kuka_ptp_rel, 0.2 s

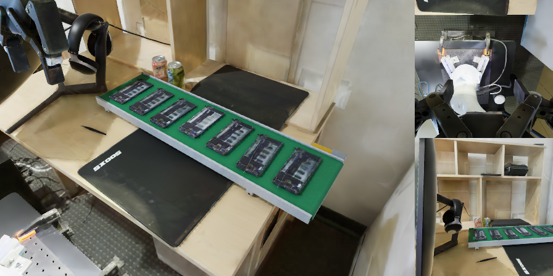R joints -2 -48 -2 -139 -8 83 -7, 251 -56 439, -16 -10 -98, 3 -99 10, 88. Camera 102 -468 646, 60 44 -67, 59 -81 -1

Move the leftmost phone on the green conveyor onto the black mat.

PTP_REL {A1 0.38, A2 1.98, A3 1.05, A4 0.57, A5 1.03, A6 1.31, A7 1.22}
